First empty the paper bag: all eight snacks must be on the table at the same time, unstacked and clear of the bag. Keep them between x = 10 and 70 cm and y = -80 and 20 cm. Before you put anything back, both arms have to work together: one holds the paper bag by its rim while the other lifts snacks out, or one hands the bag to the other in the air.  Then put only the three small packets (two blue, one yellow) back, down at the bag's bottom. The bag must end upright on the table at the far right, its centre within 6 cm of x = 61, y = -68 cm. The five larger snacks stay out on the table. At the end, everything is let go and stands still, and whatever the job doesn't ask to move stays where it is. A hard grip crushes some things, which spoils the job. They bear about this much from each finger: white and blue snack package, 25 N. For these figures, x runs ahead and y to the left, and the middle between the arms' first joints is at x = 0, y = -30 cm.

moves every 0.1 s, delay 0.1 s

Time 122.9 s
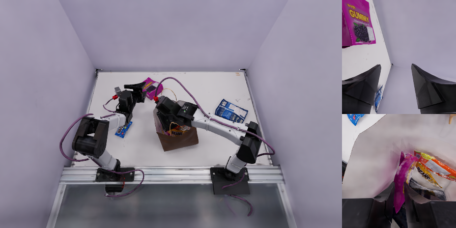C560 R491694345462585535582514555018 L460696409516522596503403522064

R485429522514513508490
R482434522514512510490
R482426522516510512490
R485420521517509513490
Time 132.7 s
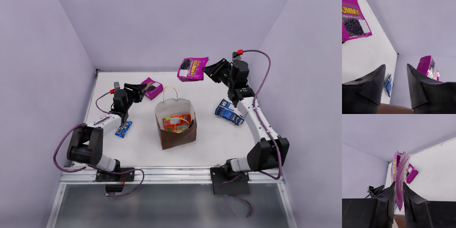C560 R541653405457519588562577513014 L462689403531520593522403513045

R487517522500503514490 L500479488506511511500
R488522521499504514490 L501476488507512511500
R488522519500504515490 L502473488508513512500
R486524521500505517490 L501470486509514513500
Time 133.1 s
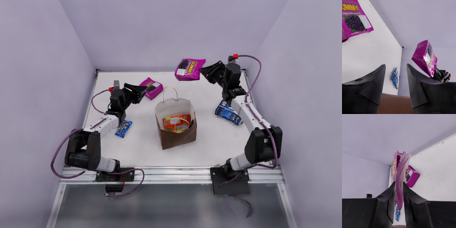C560 R539662413460519590555583507014 L462688399539522590531405509045

R487519517500503514490 L500470489509511511500
R488523515499504514490 L501470487509512511500
R490523513500504515490 L501472486508513511500
R489527514501505517490 L500472484508514513500
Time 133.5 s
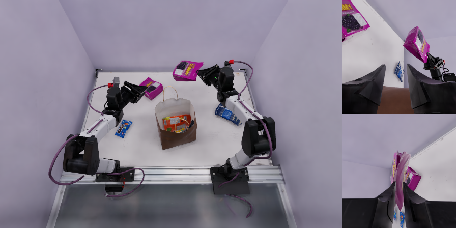C560 R537672419463519591547588500014 L463683396546521586540408501045

R489522511501504514490 L499474487508511510500
R490526509500504514490 L500473485508512511500
R490524508501504515490 L501474483508513511500
R490526509501505517490 L500472481508514513500
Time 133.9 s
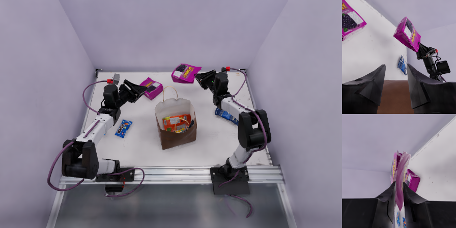C560 R536684423466520592539592494014 L463679392553522582547412493045

R490521506501503514490 L500474484508512510500
R491525505500504514490 L500474481508512511500
R491523505501504515490 L500476480508513511500
R490526508502505517490 L500474477508514513500
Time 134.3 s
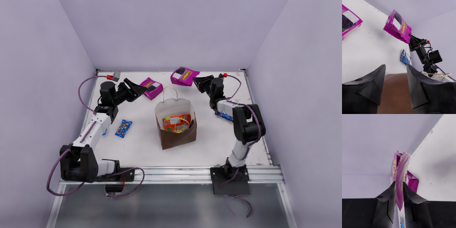C560 R536695425469520593529595489014 L464675388559524577553417485045

R491522505501503514490 L499475481508512510500
R491525504500503514490 L500474478508513511500
R491523504501504515490 L500476476508514512500
R491523506502505516490 L500475474508514513500
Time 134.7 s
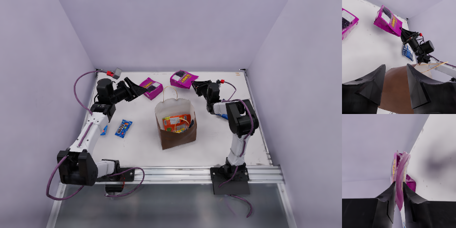C560 R535707428472521594520597484014 L465670384565526572558423475045

R490531504501504514490 L500470468509517514500
R491533502501503512490 L500468462510519516500
R492529501504501510490 L501468457510522518500
R493527500506501508490 L501470454510523519500
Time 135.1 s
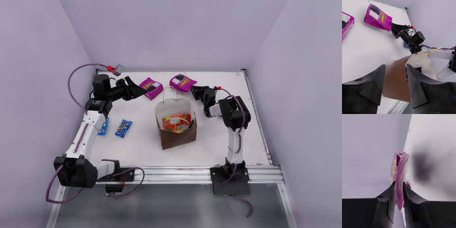C560 R534721430475523594511597479014 L465663378571530564563433462045

R493512500507500507540 L503475452509524520500
R493500499505499505540 L506480451508524520500
R493496499503499504538 L509485454507524520500
R492492499503499503505 L513491456506525520500
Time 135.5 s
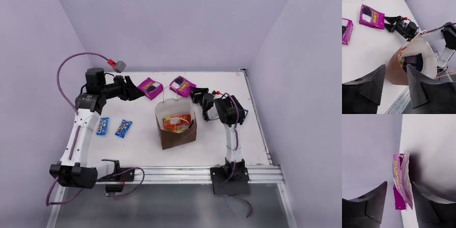C560 R534728430475519595507598482052 L466653368575536555566450444045

R493493498502499503500 L515497461505525520500
R493495498501499503500 L515501465505523520500
R497494484 L516505470505521520500
R502493470 L516506475506519519500
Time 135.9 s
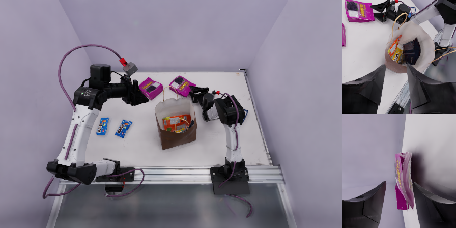C560 R534727430474517595505599484055 L473650359579547539557465426045

R505494466 L510506482505514516500
R507477468 L511508487505513515500
R506455476504500500500 L512509489506513515500
R505454479504500500500 L513507491506513514500
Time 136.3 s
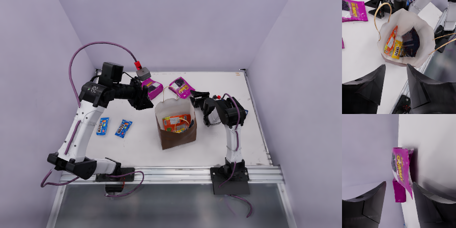C560 R535727421474519595505598482055 L479652354577557529549476416045

R504453483 L514507492506513513500
R503463486 L512507494506512513500
R503473486493500497500 L513507494506511512500
R503483487492500497500 L509504494505509510500
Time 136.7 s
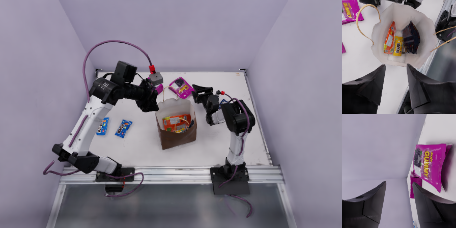C560 R536708419473509596502600492055 L485655352573564522540485410045

R503490488491500497500 L506503495505508509500
R503499489490500497500 L504501496505507508500
R503503490489500496500 L505500495505507507500
R502499490491500497500 L504501495504507506500
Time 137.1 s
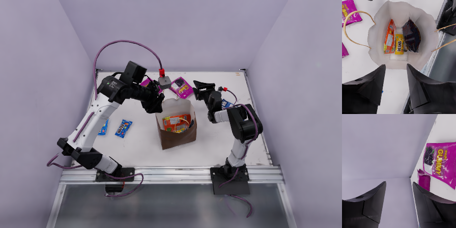C560 R536698417473509596502600491055 L489657352570569519534491406045

R502497491493500497500 L502501495503506505500
R502498493494500498500 L501499496502505505500
R502499494494500498500 L501498496502505504500
R501499495495500498500 L502497496502505504500
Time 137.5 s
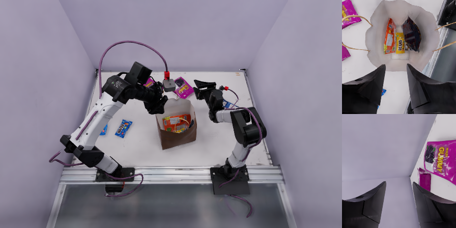C560 R536696416473512596503599488055 L491659351567572517530495405045

R501495495496500498500 L501499495502504503500
R501492496497500498500 L500498495502504503500
R501493496497500498500 L499498495502504503500
R501496497497500498500 L498497496501503502500
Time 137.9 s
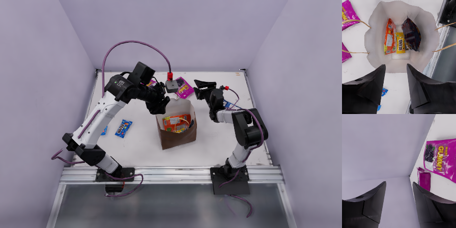C560 R536694415473514595503599487055 L492659351566573516528497404045

R501500497497500498500 L498497497501502502500
R501502497497500498500 L498496497
R501502497497500498500 L498496496
R501502497497500498500 L498496496
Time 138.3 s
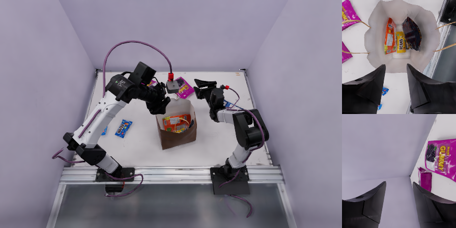C560 R536693415473514595503599487055 L492659351565574516527498404045

R501501497 L498498497
R501500498 L498500498
hold
hold
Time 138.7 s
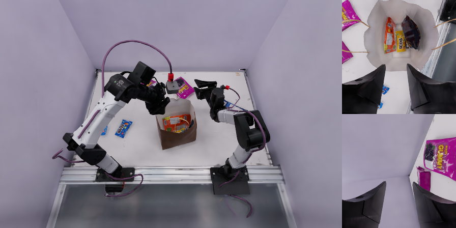C560 R537693414473516595504599484055 L492658350565575516526498403045

hold
hold
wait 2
L513508500497498502500
L526516500494495504500
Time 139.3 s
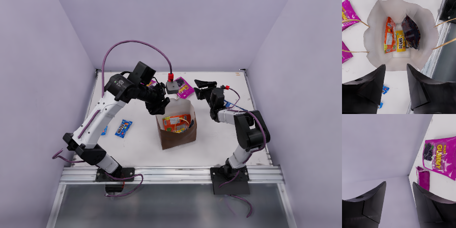C560 R537694414473517595504599484055 L492658350565575516526498403045

L532520501493494505500
L537524504491490506500
L537522506491487505500
L534517506493487504500
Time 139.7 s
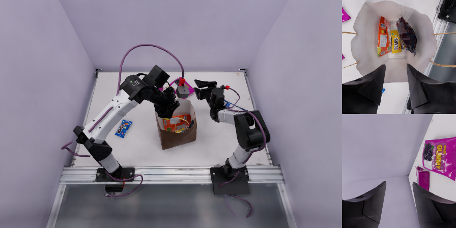C560 R537694414473517595505599484055 L501666348558580510527493404045

L535519504492486502500
L534522502490485502500
L532521502491486500500
L529522498490487498500
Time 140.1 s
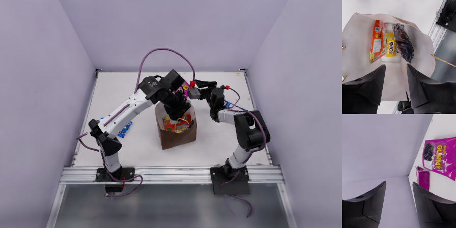C560 R537694414473517595505599484055 L511673348553585508536486408045

L524521496491489495500
L520519494492490494500
L515516494493493494500
L513507492494495492500
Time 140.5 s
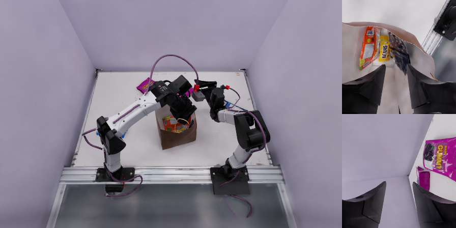C560 R537693414473516595505599484055 L516682347551586506544480412045

L511501491496496490500
L508499489496497490500
L506496488497497490500
L507493489497498489500
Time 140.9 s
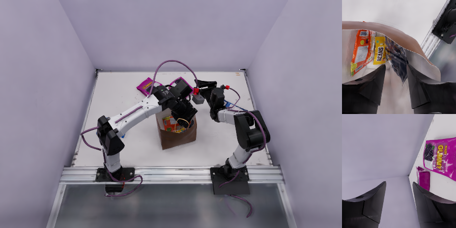C560 R537693414473516595505599485055 L518687346553585504546475415045

L507494489497498490500
L507496490496498491500
L506496491497499492500
L505494492497499493500
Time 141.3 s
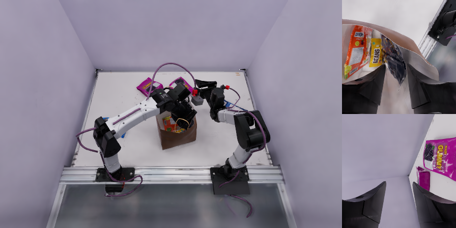C560 R537693414473516595505599485055 L519688344557582503546471416045

L504491493498499493500
L503489494499499494500
L502490494499499495500
L501491494499499495500
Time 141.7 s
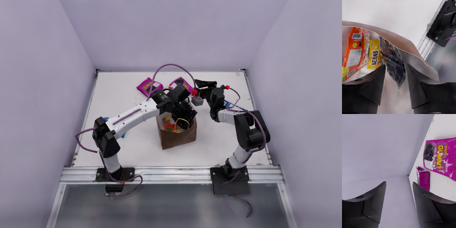C560 R537693414473516595505599485055 L520689344559581503546470416045

L501492494499500496500
L501495496
L502497499
L501501500
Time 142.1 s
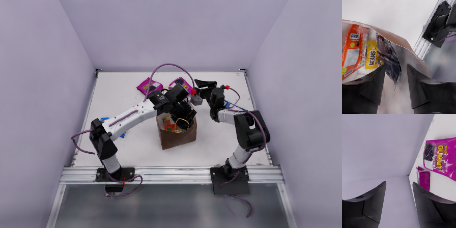C560 R537693414473516595505599485055 L520686342562578503545467417045

L500502500
L500502501
L500503501
L500502501
L500502501
L500502501
L500502501
L500502501
L499509501
L499515502
L499521502
L499522503
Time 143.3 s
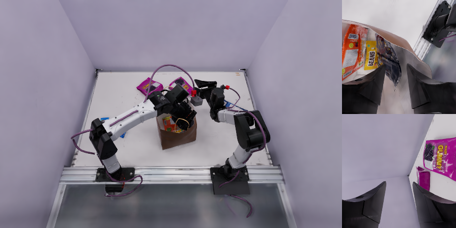C560 R537693414473516595505599485055 L520688342562579502545467417045

L500513504
L501509505502500498475
L501506505502500498475
L500508505502499499481
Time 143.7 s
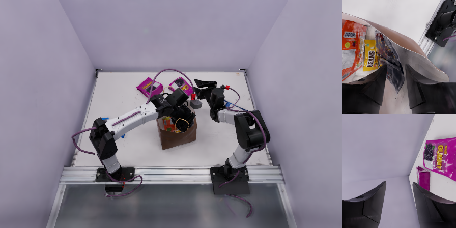C560 R537693414473516595505599485055 L520694342561579501545466417030

L498508505
L496509506504499503500
L494510507506499505500
L493511508507498507500
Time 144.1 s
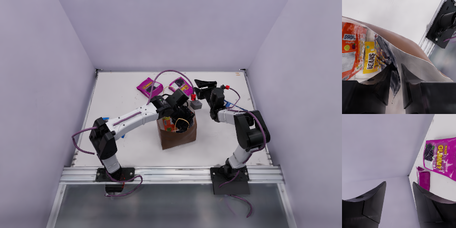C560 R537693414473516595505599485055 L521695342562579501544467417021

L493510508506499507500
L493510507505499506500
L493509507504499505479
L494509506503499505479
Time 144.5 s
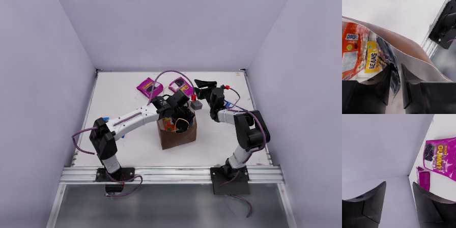C560 R537693414474516595505599484055 L520696343560580504546470416019

L494508505503500505484
L494509504502500504489
L495508503502500504489
L495508503501500504489
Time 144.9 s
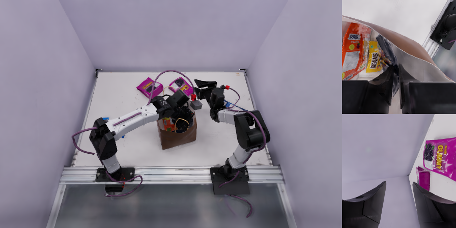C560 R537693414474516595505599484055 L520696343560580506546471416012

L495508502501500504490
L496507502501500503490
L496507501501500503490
L496507501501500504490
L496507501501500504490
L496507501500500503490
L496507501500500503490
L496507501500500503490
L496507501500500503490
L496507501500500503490
L496507501500500503490
L496507501500500503490
L496507501500500503490
L492499504501503506490
L489490507503506508490
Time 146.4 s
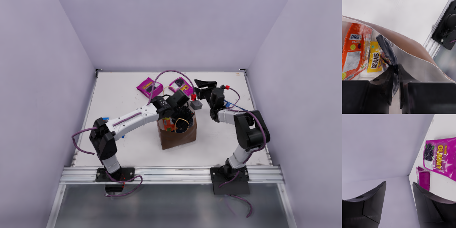C560 R537693414474516595505599484055 L520696344559580506546472416011

L486482508504508509490
L485476507503508508492
L482464505504507505493
L480455506506506502494
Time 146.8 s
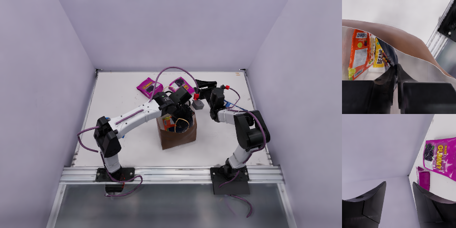C560 R537693414474516595505599484055 L517693345552585505541480411007

L479448505508504498494
L479446503508502496494
L481440500509500492494
L482430498510498488494
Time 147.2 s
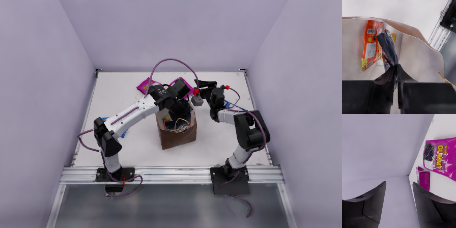C560 R537693414474516595505599484055 L513684347550586508537487408007

L482419497511496484494
L482413496512495481494
L481411495513493479494
L481413494513492479494
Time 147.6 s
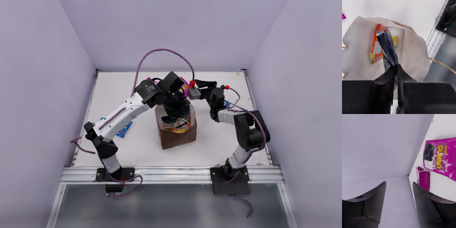C560 R537693414474516595505599484055 L510666347558580516537492407007

L481413493514491477494
L482411493514490474494
L483411492514489471494
L488428494511491476495
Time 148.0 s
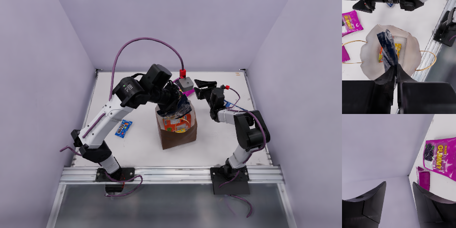C560 R537693414474516595505599484055 L505647345567568529541498409006

L491425495512491474495
L493422496514491472495
L493416495516491469495
L494427493513493472495
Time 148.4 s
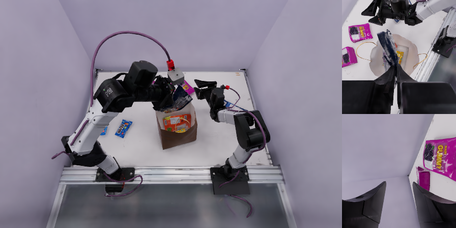C560 R537693414474516595505599484055 L502634345573555540548501412006

L494438494510495476495
L496453496507496481495
L500465498504498486495
L501469498503498487495
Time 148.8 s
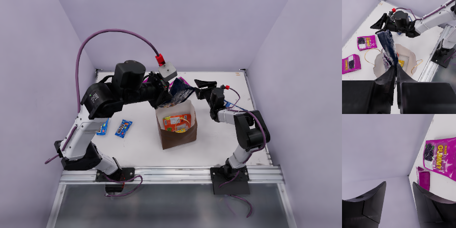C560 R537693414474516595505599484055 L500624344577543547551502414006

L501470497503499488495
L501473497503499489495
L500479498503500491495
L500487498502500494495
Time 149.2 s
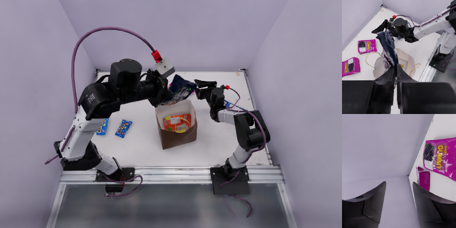C560 R537693414474516595505599484055 L501619344579537549552500415006

L498493498501500497495
L498498499
L500504500
L501506501
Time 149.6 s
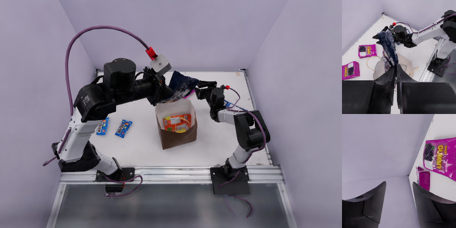C560 R537693414474516595505599484055 L500615343581531550553499415006

L501506501
L501506501
L501506501
L501505501
L501505501
L501505501
L501505501
L501504501
L501503501
